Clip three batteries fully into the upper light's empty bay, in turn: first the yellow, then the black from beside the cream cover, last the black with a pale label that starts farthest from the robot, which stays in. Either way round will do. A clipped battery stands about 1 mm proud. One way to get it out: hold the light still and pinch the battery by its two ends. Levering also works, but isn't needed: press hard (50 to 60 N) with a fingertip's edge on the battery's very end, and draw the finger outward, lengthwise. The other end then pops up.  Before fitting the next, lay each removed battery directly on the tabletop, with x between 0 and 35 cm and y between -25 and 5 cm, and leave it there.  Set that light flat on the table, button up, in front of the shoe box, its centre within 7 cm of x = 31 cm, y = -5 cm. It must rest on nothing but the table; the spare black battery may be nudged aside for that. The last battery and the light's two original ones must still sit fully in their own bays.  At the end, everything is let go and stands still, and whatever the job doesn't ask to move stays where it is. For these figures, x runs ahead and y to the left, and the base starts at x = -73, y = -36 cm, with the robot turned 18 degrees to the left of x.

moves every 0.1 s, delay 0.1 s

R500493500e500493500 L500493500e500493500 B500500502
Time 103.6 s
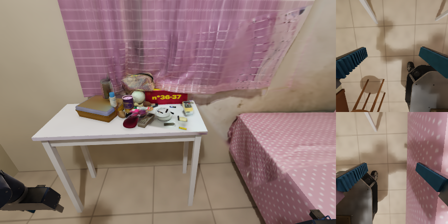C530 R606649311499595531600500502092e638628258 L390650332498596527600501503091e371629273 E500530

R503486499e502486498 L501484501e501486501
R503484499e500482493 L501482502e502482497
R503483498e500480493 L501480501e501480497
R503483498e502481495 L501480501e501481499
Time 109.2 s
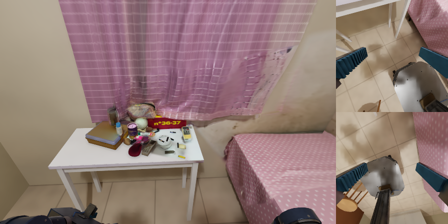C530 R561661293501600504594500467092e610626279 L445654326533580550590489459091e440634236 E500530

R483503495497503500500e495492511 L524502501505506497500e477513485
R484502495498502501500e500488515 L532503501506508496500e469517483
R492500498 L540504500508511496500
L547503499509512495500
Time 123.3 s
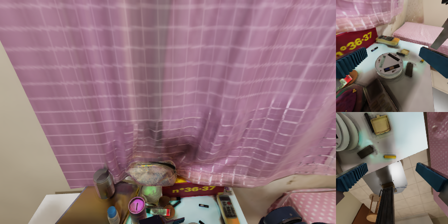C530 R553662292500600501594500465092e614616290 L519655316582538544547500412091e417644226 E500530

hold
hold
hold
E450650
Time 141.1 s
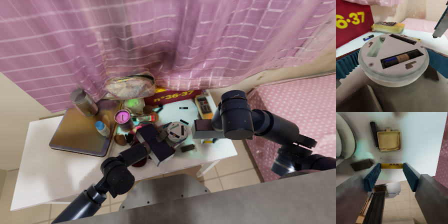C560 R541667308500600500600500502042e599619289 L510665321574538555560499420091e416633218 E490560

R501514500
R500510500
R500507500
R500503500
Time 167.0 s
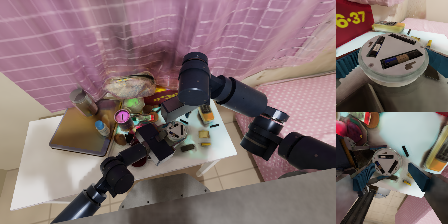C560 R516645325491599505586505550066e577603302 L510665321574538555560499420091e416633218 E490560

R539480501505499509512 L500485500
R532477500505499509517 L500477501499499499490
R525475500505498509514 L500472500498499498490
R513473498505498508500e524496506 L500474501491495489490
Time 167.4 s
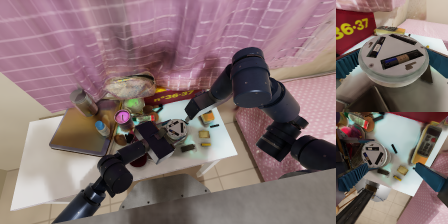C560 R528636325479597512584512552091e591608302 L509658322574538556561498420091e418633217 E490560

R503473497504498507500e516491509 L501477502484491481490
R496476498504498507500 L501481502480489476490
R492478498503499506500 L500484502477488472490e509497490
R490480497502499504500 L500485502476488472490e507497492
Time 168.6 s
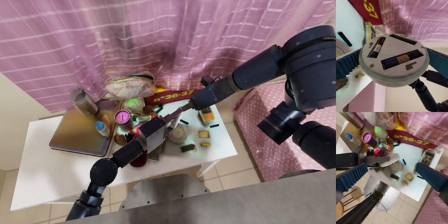C560 R520609322456587523578524558092e591599310 L510636324577508564503400508091e432628207 E490560

R489506499e502503497 L500485503477497470490e494503501
R492512499 L499486502478499470490
R495514500 L499485502478499469490
R495515500 L500485503477500469490
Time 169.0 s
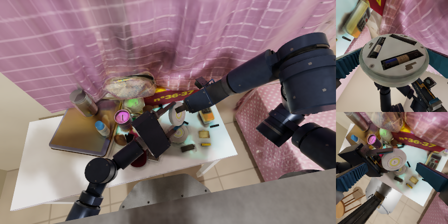C560 R515611321453585523576526560092e591600309 L510630326575496566458420542091e432627207 E490560

R495515501 L500485503478501469490e494503503
R495513501 L499487502482501474490e486506504
R496512500 L500491501485501479490
R498507500e499507494 L500493501490501485490
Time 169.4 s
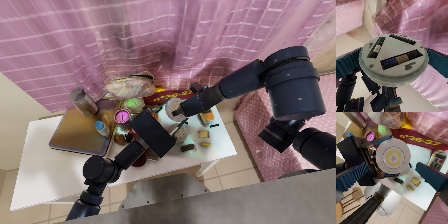C560 R513617321453585523576526560092e592604306 L510623327571485569431465564091e431628208 E490560

Re498504496 L500495501494500491490e488505504
L500498501497500496490e487506503
hold
hold
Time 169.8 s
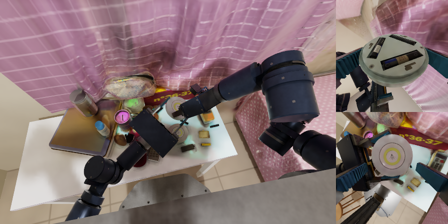C560 R513618321453585523576525560092e592605305 L510623327570483570429475565091e429629208 E490560

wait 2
R500504499501500500500
R499508498501500499500
R497511499
R495512501
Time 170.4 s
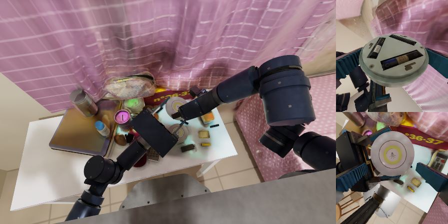C560 R512620321454586524576524560092e592606304 L510622327570483570429475566091e429629208 E490560

R495509504
R494506506
R493503507
R493500508
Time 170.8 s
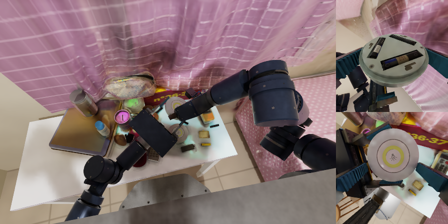C560 R510624323454586524577524560092e592607303 L509623327569484570428474565091e429629208 E490560

R494498508
R495498508
R497499505
hold
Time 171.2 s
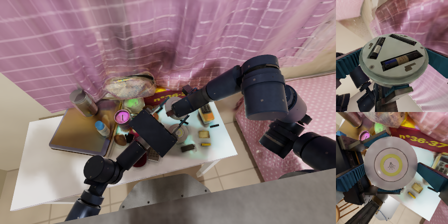C560 R508624326455586524577524560092e592606304 L509623327570484570429474565091e429629208 E490560

R500500500500500500483
R500500500500500500483
R500500500500500500485
R500500500500500500485
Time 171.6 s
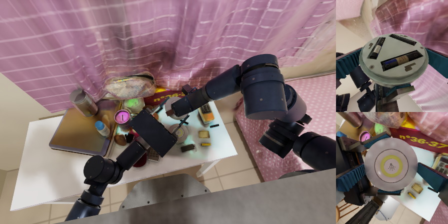C560 R508624326455586524576524560091e592606304 L509623327570484570429474565091e429629208 E490560

R500500500500500500485
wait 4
L500500500499500500514
hold
hold
hold
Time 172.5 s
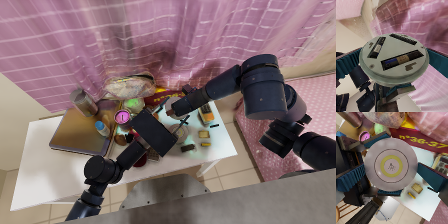C560 R508624326455586524577524560091e592606304 L509623327570484570429475566093e429629208 E490560

hold
L496500496
L493501492
L488502487e478507490
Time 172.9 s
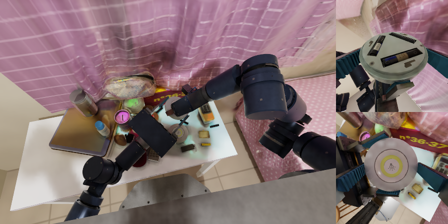C560 R508624326454586524576524560091e592606304 L508623326570484570429475565092e427629206 E490560

L483501483e473507486
L479500478
L477499475
L483500482
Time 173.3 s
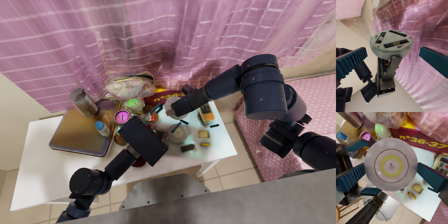C560 R508624326454586524576524560091e592606304 L499622317569484570428475565092e419631199 E490560

L490501488
L495500494
hold
hold
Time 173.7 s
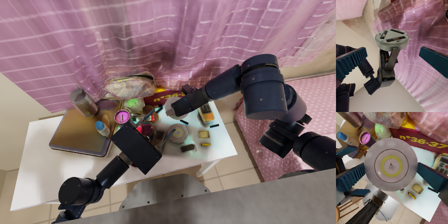C560 R508624326454586524576524560091e592606304 L496622314570484570429475566092e416630195 E490560

hold
R502504504500502498490
R504509508499504497490
R506517514498507495490
R509524520498510492490
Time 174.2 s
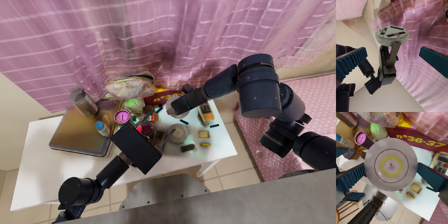C560 R509627329459588525580522556091e591605304 L496622314570484570429475565092e416630195 E490560

R512530526498512489490
R514535529498514488490
R514537530498515488490
R514537531498515488490
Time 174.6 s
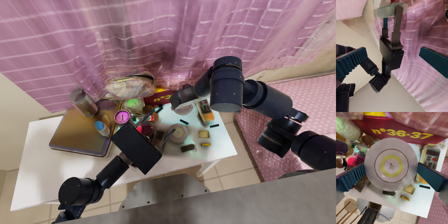C560 R516644342482594528593507535091e587604305 L496622314570484570429475565092e416630195 E490560

R511536526498512490490
R508535520498508493490
R503533513499505496490
R500531508
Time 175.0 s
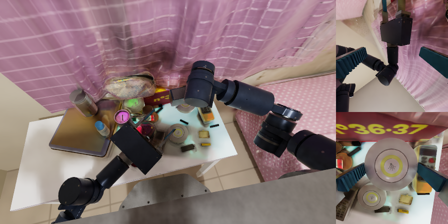C560 R520657351496596527597498522091e583603305 L496622314570484570429475565092e416630195 E490560

R499529505
R500526504
R500518502
R500510501
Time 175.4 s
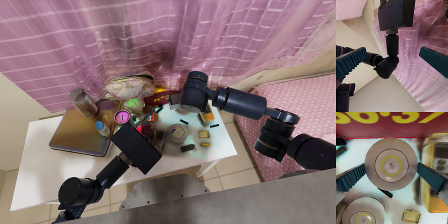C560 R519669353497596527598497521091e583605303 L496622314570484570429475565092e416630195 E490560

R500507500
R500506500
R500503500
hold
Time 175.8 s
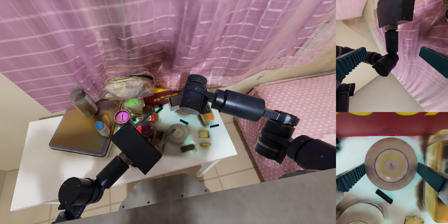C560 R519671354497596528598497521091e583606302 L496622314570484570429475565092e416630195 E490560

R500500500500500500514
hold
hold
hold
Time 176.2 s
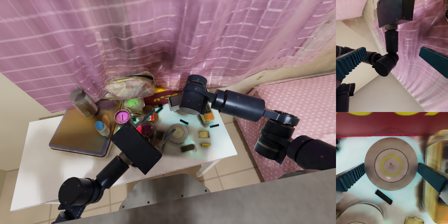C560 R519671354497596528598497521093e583606302 L496622314570484570429475565092e416630195 E490560

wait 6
R500494498
R500488496
R501484496
R501482496
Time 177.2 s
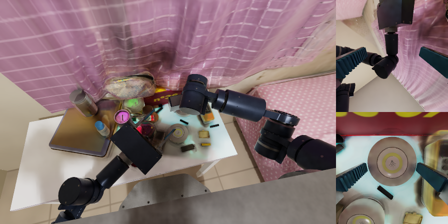C560 R519667352497596528597497522093e583606302 L496622314570484570429475565092e416630195 E490560

R505478488
R510474481
R515472476
R517471473
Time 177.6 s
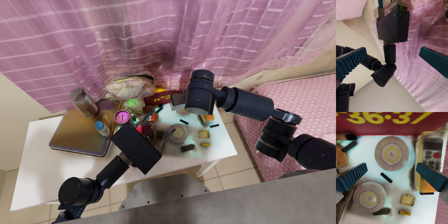C560 R522656344496596528597497522093e585606302 L496622314570484570429475565092e416630195 E490560

R516473473
R516475474
R512482481
R507488488
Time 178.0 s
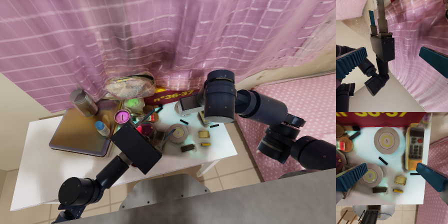C560 R528646334496596528597497522093e588607301 L496622314570484570429475565092e416630195 E490560

R503494495
hold
hold
hold
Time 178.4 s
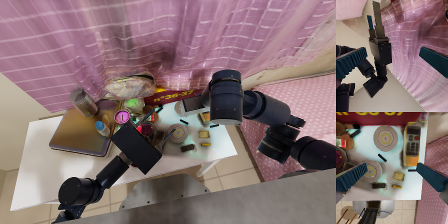C560 R529644332496596528597497522093e588608301 L496622314570484570429475565092e416630195 E490560

hold
hold
hold
hold
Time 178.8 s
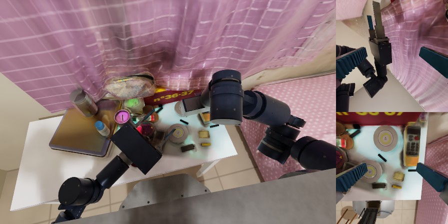C560 R529644332496596528597497522093e588608301 L496622314570484570429475565092e416630195 E490560

hold
hold
hold
hold
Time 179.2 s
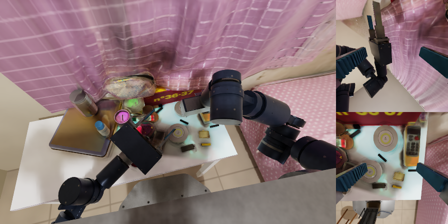C560 R529644332496596528597497522093e588608301 L496622314570484570429475565092e416630195 E490560

hold
hold
hold
hold
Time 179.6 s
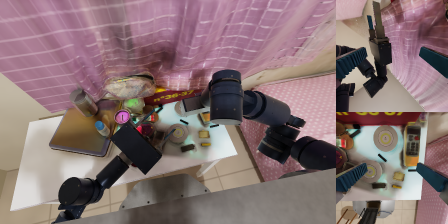C560 R529644332496596528597497522093e588608301 L496622314570484570429475565092e416630195 E490560

done
